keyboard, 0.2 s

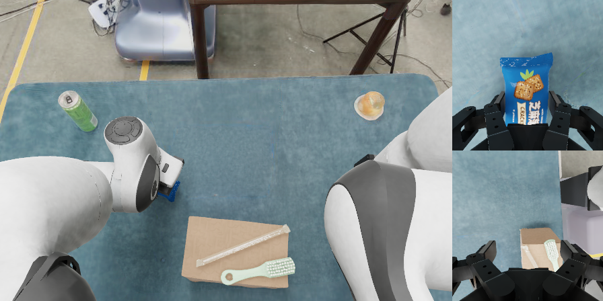R 224 524 112, -2 100 -6, -11 -7 -99, 85. L -182 838 263, 0 100 -1, -36 -1 -93, 54. Camera 864, 1 91 40, 100 -1 0

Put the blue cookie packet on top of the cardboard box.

L> d11 r31 s4 q1 x1
